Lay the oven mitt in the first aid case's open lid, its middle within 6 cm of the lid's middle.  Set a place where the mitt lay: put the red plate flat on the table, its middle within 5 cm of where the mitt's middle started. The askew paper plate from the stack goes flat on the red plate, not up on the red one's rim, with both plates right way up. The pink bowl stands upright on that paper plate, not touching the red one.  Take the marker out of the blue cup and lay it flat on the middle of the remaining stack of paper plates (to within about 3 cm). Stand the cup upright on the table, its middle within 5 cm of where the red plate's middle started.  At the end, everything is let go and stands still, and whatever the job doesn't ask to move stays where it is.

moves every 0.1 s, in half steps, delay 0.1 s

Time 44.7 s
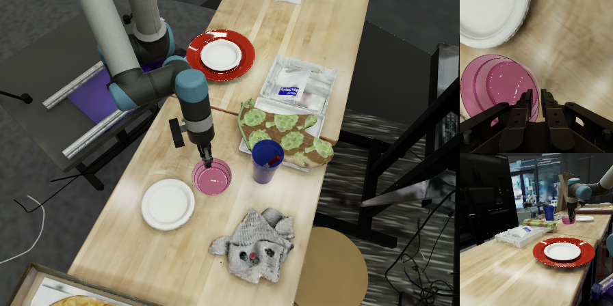C562 R483715354508596474472527592009

hold
hold
hold
hold
hold
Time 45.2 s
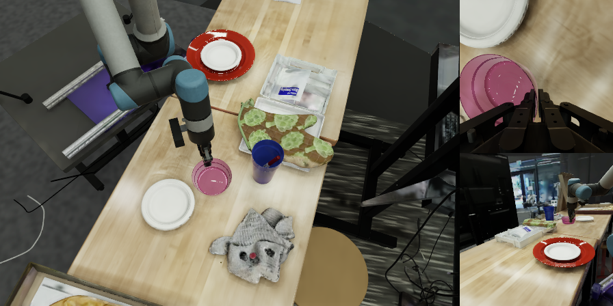C562 R483715354508596474472527592005

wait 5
R510480505
R519460510
R526428544
R530402576
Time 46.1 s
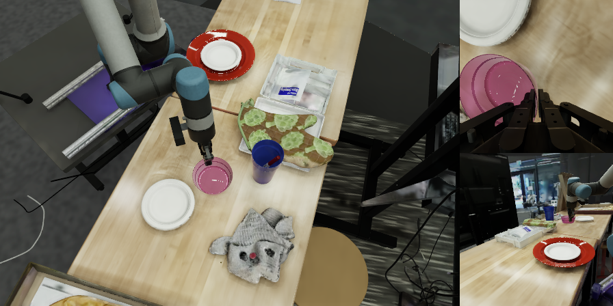C562 R484712354508596474472528592005

R524394622
R516394657
R508410686
R503426705
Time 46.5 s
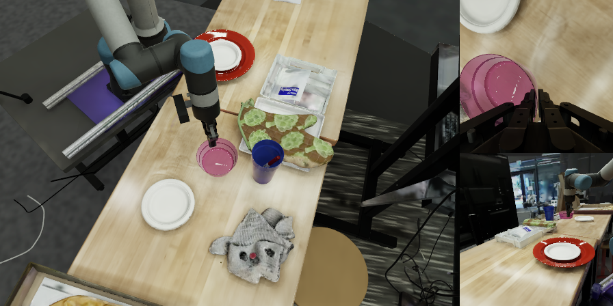C562 R487700367508596473472528592005

R498446715
R497460722
R496474725
R495484728
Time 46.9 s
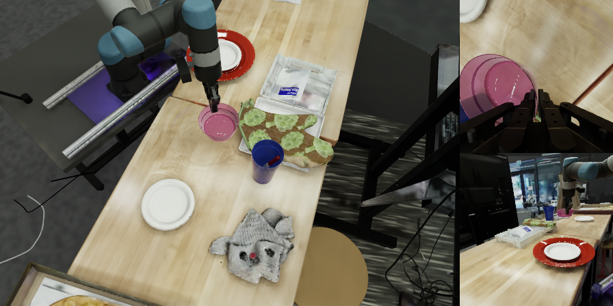C562 R488692392508596473472528592005

R495490728
R493496728
R493500728
R493504728
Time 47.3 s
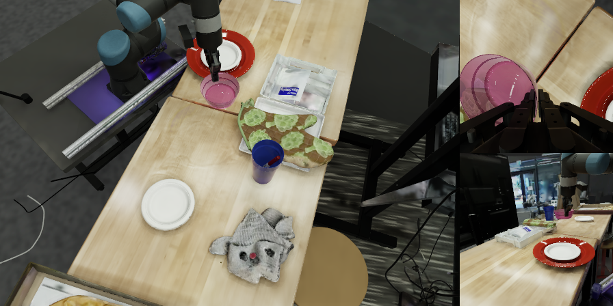C562 R489689419509596473472528592005

R493510728
R493514728
R492524726
R494532726
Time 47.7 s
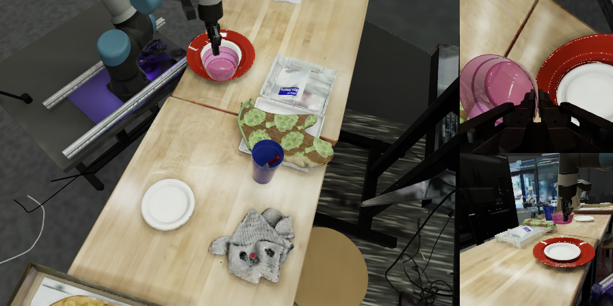C562 R489690447508596474472528592005

R494558704
R495582685
R494590633
R494594588
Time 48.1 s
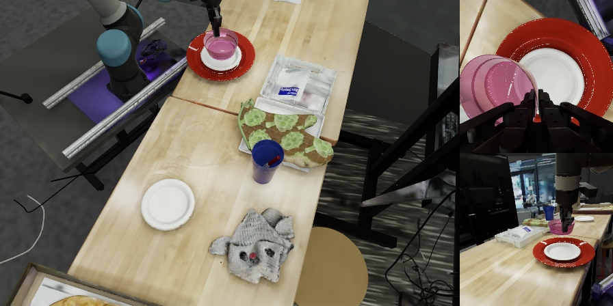C562 R488695472508596474472527592005

R494574550
R495552526
R496532512
R498518505
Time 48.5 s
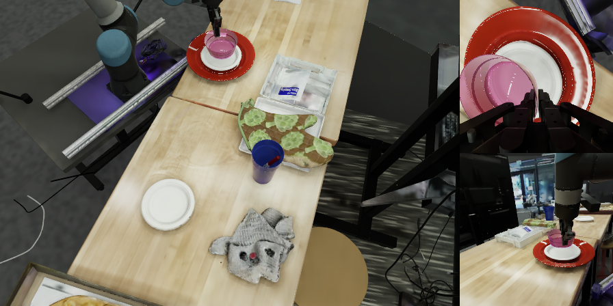C562 R488704480508596474472528592005

R496512501
R497508499
R497504499
hold
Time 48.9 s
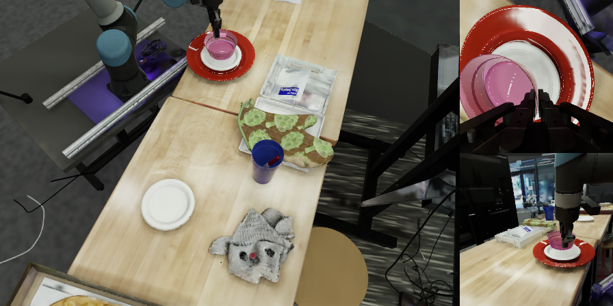C562 R488706481508596474472528592005

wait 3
R502508499
R503518501
R503528501503500501496
R504536500
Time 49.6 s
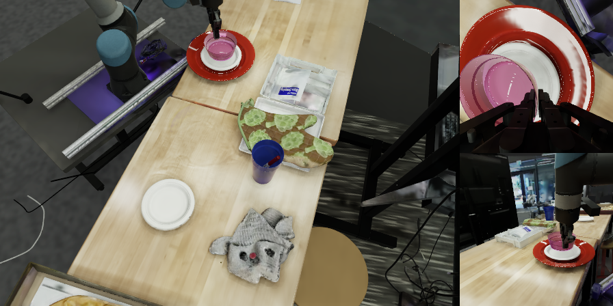C562 R488707481508596473472528592005

R504538500
R504538500
R503530501
R503520501
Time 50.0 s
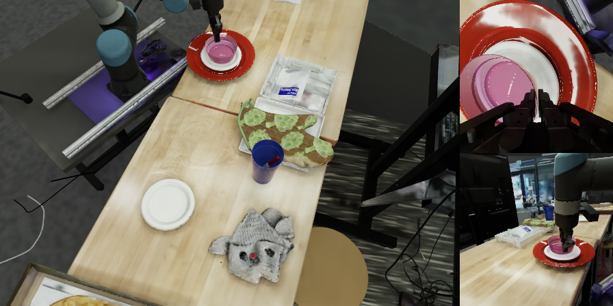C562 R488711481507596474472527592005

R503512501
R501506502
R500504500501500502522
R500502500501500502522
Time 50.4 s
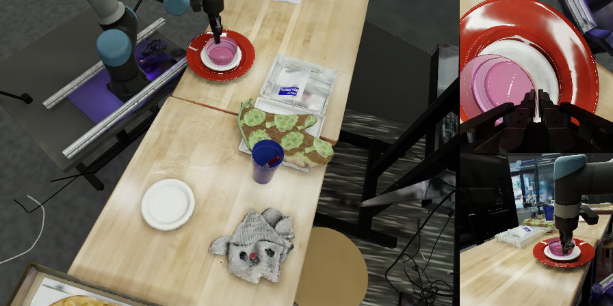C562 R488713481507596474471527592005

R500502500501500502522
R500500500500500500522
R502500499502500499516
hold
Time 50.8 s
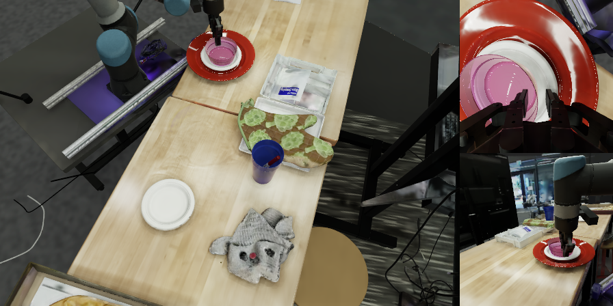C562 R488713481506597475471526592026

hold
hold
hold
hold
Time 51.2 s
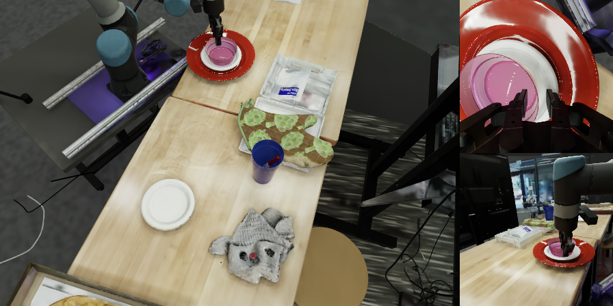C562 R488713481507597475471526592027

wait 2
R497478508
R496456512
R497410514
R497372514
R514372460502504499500
R530386407504508500500
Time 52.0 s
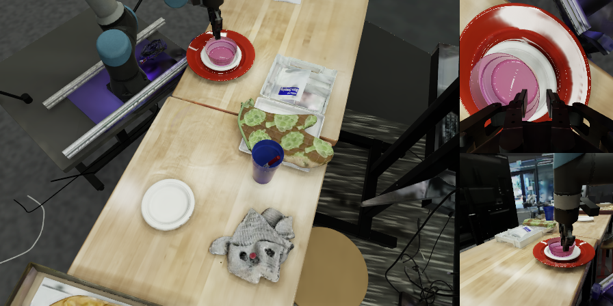C562 R488704482507597475471525592027

R543408358506512500500
R554426324507514502500
R560436307509514501500
R561440298509516501500
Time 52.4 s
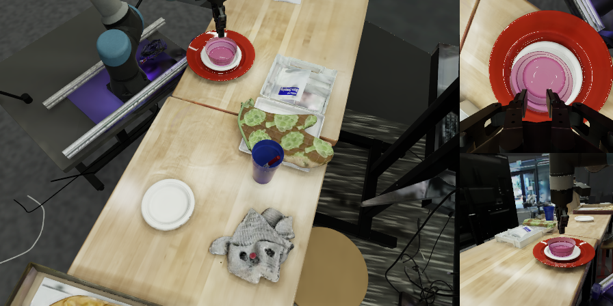C562 R493693468506597477475523594027

R564444295509516501500
R563444293509516501500
R562446291509516501500
R564446290509516501500
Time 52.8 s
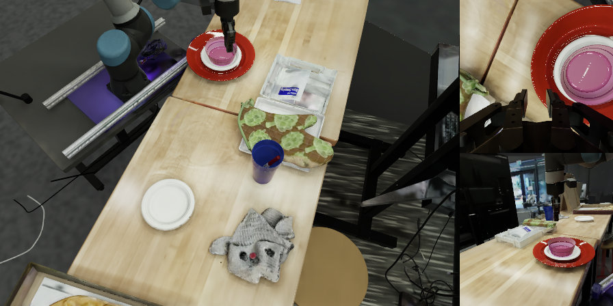C562 R500686444504598481482520596027

R563448288509516501500
R563448288509514501500
R563448288509514501500
R564448290509514501500
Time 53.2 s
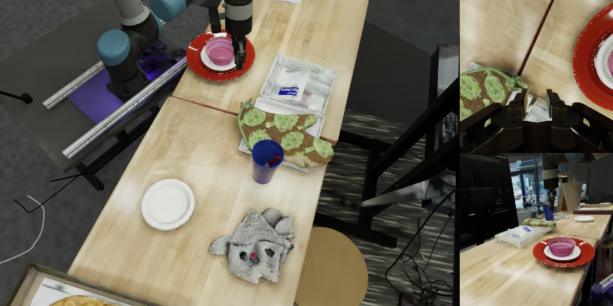C562 R508680418503599484488516598027

R564448290509516501500
R564448290509516501500
R564450290510516503500
R564450290510516503500
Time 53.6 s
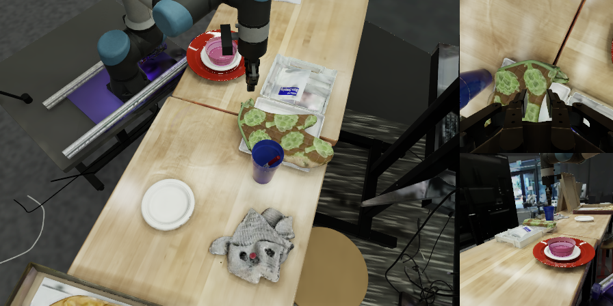C562 R516673393501599488494512599027

R560464296510514503500
R558478303509514501500
R545506347507510502500
R532530389504508500500
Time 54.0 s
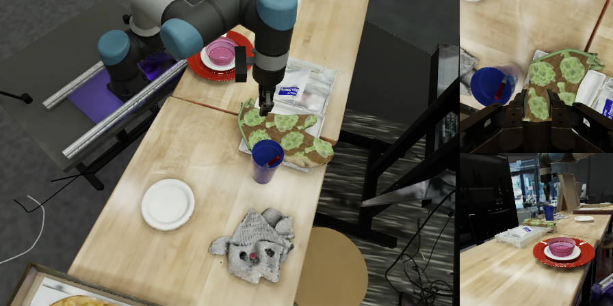C562 R523668369500600491500509600027

R521534432504506500500
R511528461
R507518480
R505510490
